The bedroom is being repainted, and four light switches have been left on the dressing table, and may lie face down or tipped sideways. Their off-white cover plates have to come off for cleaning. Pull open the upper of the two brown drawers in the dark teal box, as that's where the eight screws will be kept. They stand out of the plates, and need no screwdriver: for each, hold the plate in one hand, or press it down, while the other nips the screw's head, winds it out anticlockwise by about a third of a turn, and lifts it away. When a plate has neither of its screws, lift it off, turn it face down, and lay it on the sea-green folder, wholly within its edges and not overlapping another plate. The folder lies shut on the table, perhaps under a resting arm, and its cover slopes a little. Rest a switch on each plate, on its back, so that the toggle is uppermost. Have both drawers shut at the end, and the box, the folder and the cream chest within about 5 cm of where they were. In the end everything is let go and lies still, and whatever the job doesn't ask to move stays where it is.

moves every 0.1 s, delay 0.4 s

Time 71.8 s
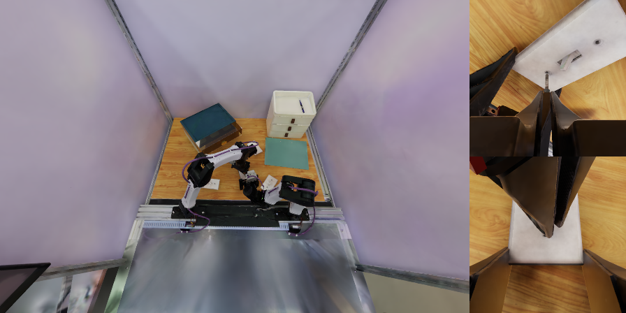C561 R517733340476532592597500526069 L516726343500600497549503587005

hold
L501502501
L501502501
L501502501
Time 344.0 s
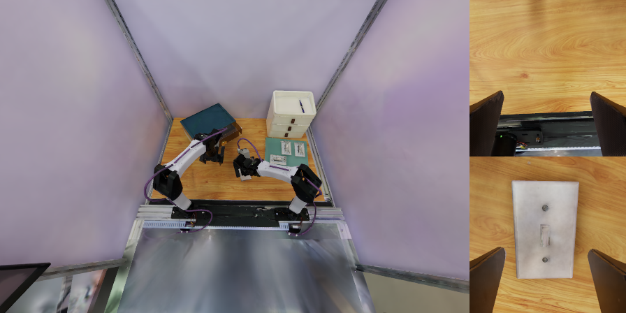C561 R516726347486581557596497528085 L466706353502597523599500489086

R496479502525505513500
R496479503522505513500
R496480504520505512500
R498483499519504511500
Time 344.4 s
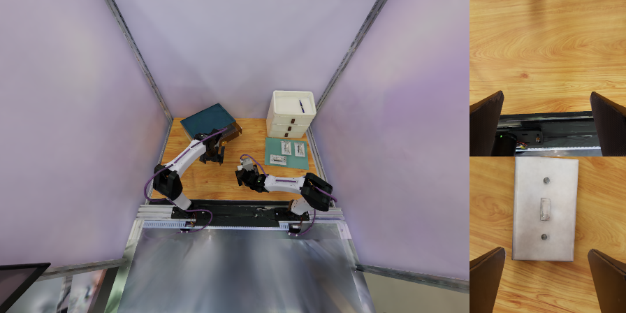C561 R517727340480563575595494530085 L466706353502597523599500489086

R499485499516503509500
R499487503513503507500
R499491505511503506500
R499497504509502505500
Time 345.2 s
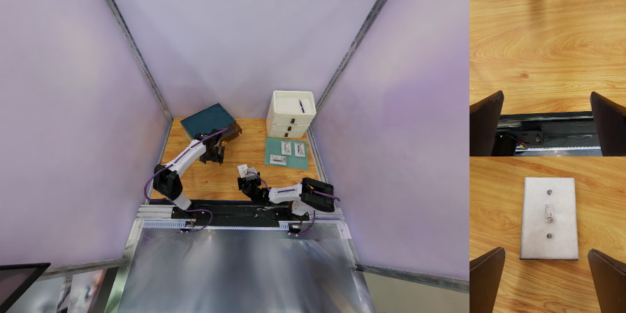C561 R517724338476536590596500526085 L466706353502597523599500489086

R500498502
hold
hold
hold
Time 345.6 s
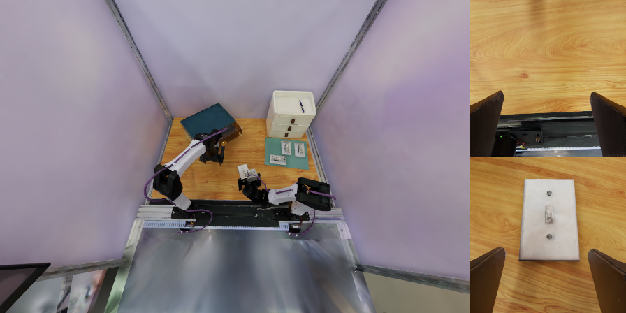C561 R516725338475533591597500526085 L466706353502597523599500489086

hold
hold
hold
hold
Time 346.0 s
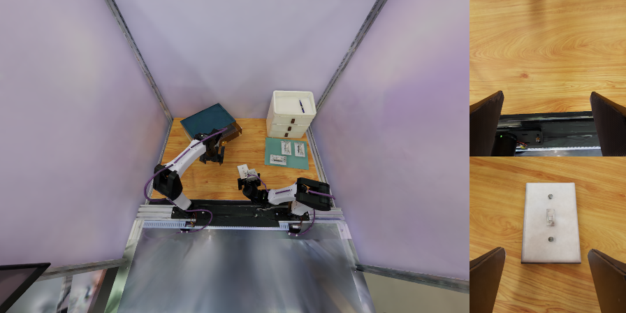C561 R516724338475532592597500526085 L466706353502597523599500489086

hold
hold
R500503502 L507500500499503501460
R500506505 L514500501499507501460
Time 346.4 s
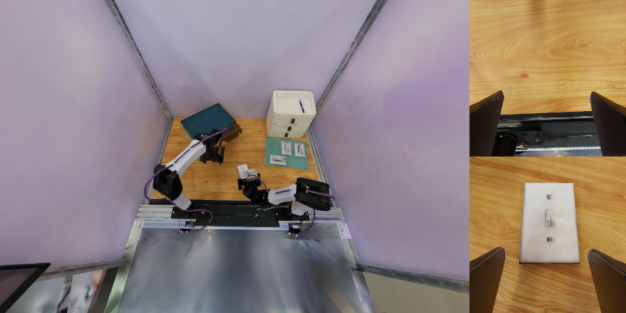C561 R517725338476532592597499526085 L466706353502597523599500489086

R500508508500501500500 L528500503498514502460
R500509510 L538501503496520504472
R499505508 L544503503494524505476
R498501505 L544504501493525506488
R496498502 L528504499494518505500
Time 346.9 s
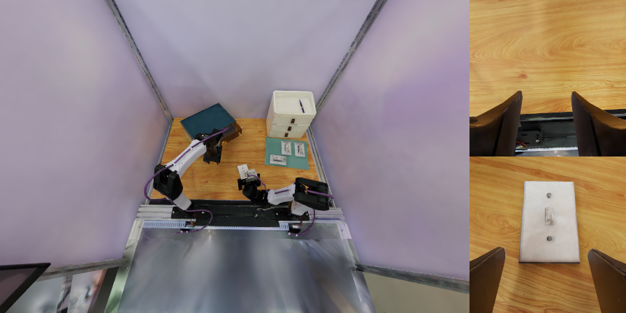C561 R517726338476532592597498526085 L468705354503597523599500486045

R496498502 L527503498494519505500
R496499501 L529502497493521506500
R497500501 L525502499494517505500
R497504501 L530505497493520505500
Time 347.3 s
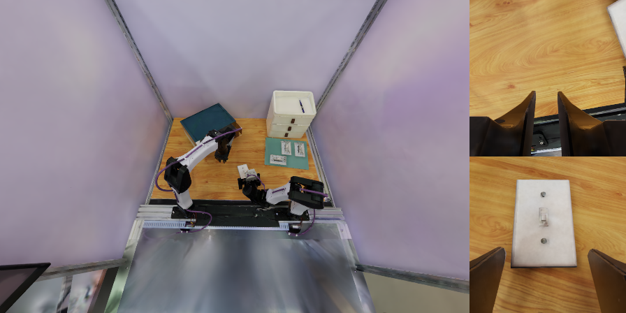C561 R517728340478532592597497524085 L482705356505598521594502466020

R497509500 L529506494492521507500
R498509500 L523503496494517506500
R499512499 L528506496493520506500
R498510500 L528509492492522507500
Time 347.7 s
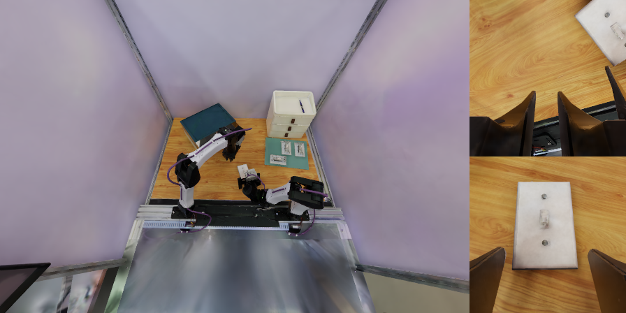C561 R517728341477531592597498524085 L493705357506599516586504448020

R498507500 L522507496493518506500
R498507500 L523516494492520507500
R498505500 L520522491491522508500
R498504500 L518523494492520507500
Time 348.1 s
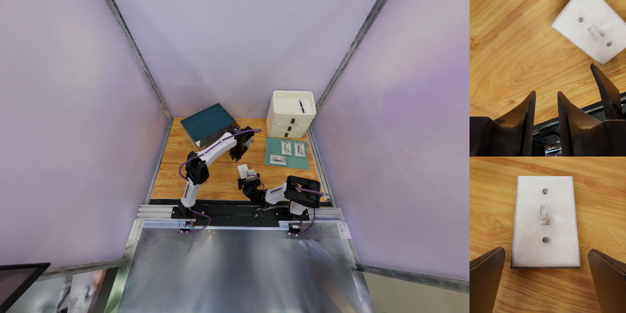C561 R517731341477532592597498525085 L502705358506599513577504436020

R499503500 L512525492493518507500
L500529489492517508500
L497527492493517506500
L497528495494516505500
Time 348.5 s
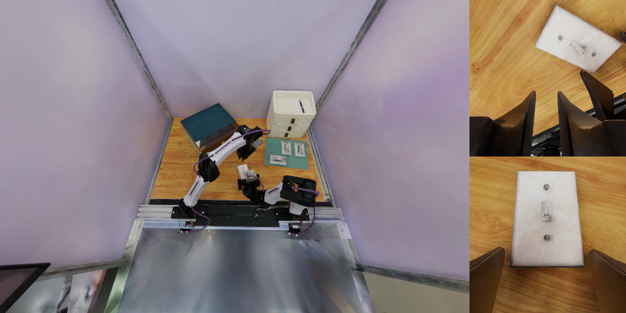C561 R517733341477532592597499525085 L514708360506599510562504422020

L499528496495515503500
L502520497497511502500
L502517497497510501500
L503512498498509500500
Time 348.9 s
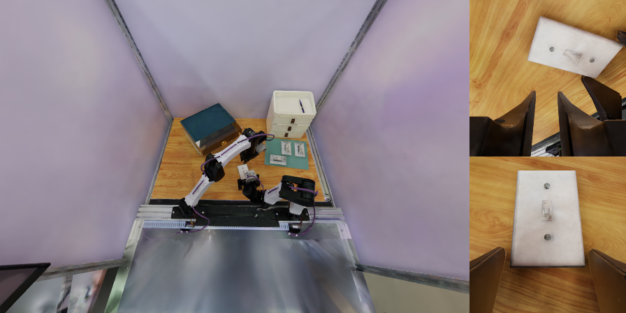C561 R517733341477532592597499525085 L514716358500600503550503413020

L502514497497509501500
L501515496497508501500
L501515496497508501500
L500517495496508502500
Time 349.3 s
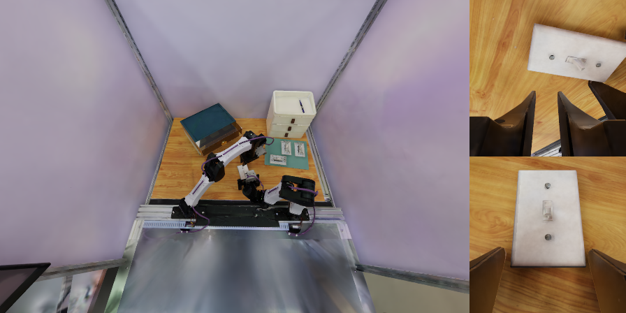C561 R516733341476532592597499525085 L514720358499600502542502409020

L500514495497507501500
L501510495497505501500
L500510495497504501500
R500500500500501500471 L501505495498503501500
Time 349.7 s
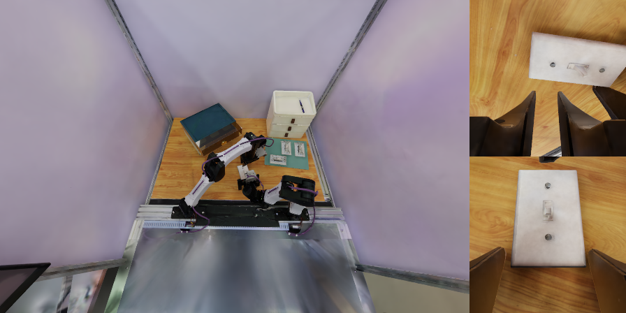C561 R516733341476532592597499525085 L514723359498600501537502407020

R501500500500501500471 L501505495498503501500
R500500500500501500479 L500505495498502501500
R501500500500501500487 L500505495498502501500
R500500500500500500487 L499505496498502501500
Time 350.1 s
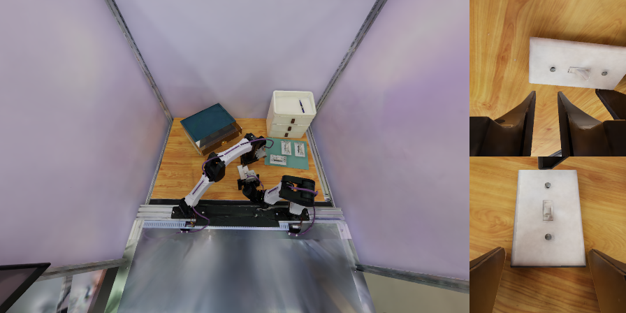C561 R516733341476532592597499525077 L514724359498600501535501406020

R501500500500500500487 L499504496
L499503498
L500502499
hold
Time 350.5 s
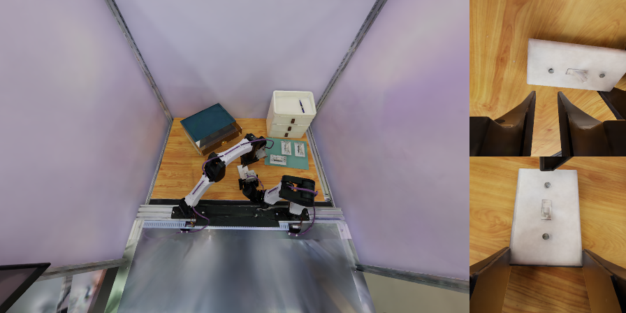C561 R516733341476532592597499525070 L514725358498600500534501406020

hold
hold
hold
hold
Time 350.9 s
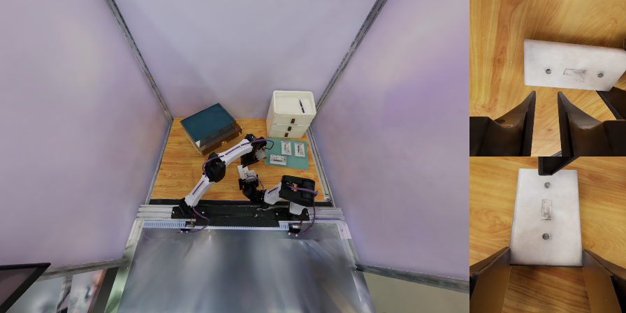C561 R516733341476532592597499525070 L514725358498600499533500405020

hold
hold
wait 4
L499504500
L499509500
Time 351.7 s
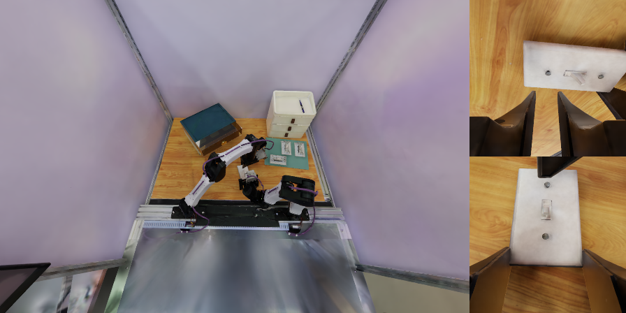C561 R517733341476532592597499525070 L514726357497600499533500405020

L498514499
L499514500
L501508502
L504502504502499497500
L504500504502499497500
L502499503502499497500
L501500502
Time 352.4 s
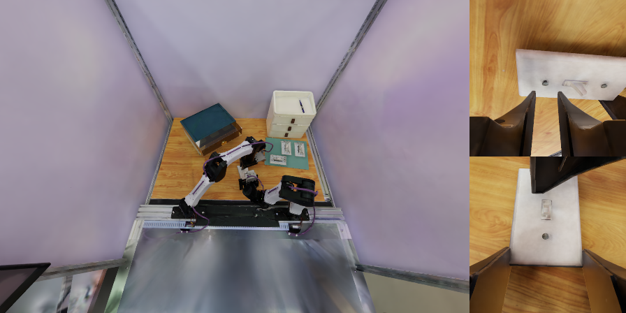C561 R517733341476532592597499525070 L512732356495600497533499405020

hold
L500498501
L500499501
hold
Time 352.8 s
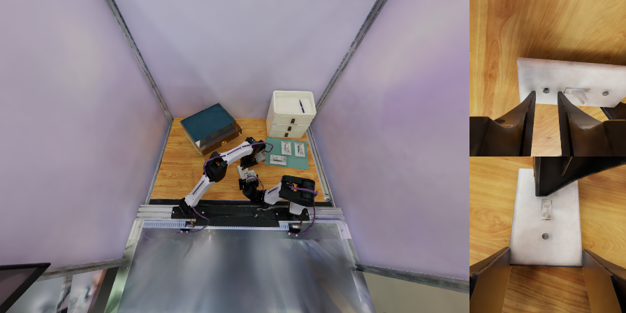C561 R517733341476532592597499525070 L513732357496600498533499405020

L500500501
L501502501
L501504501
L501505501
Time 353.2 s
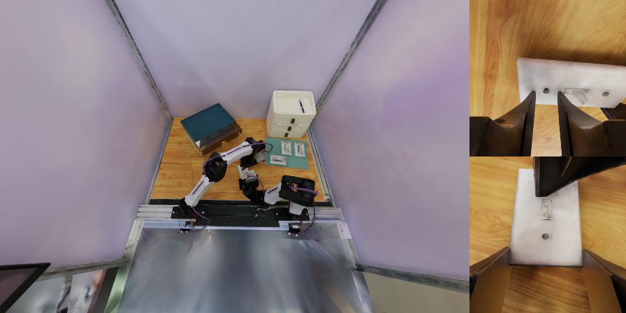C561 R517733341476532592597499525070 L513732357496600498533499405020

L501505501
L501505501
L501505501
L501505501
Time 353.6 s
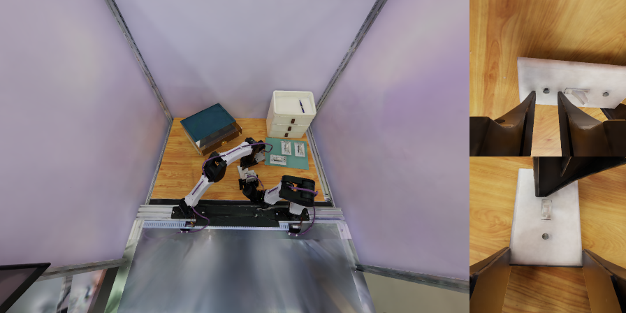C561 R517733341476532592597499525070 L513732357497600499533500405020

L501505501
L501505501
L501505501
L501505500
L501505500
L501505500
L501505501
L501505501
L501505501
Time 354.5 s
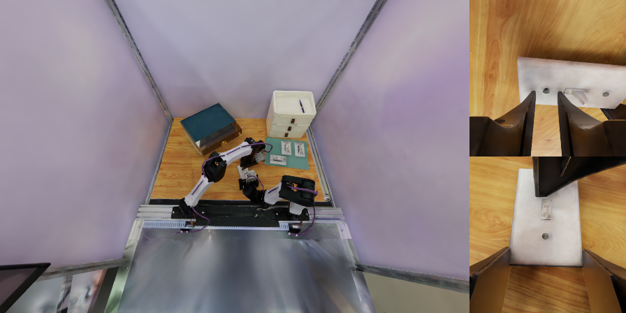C561 R517733341476532592597499525070 L513732357498600499533500405020

L501505500500500500481
L501505500500500500481
L501505502500500501488
L500505501
L500505501
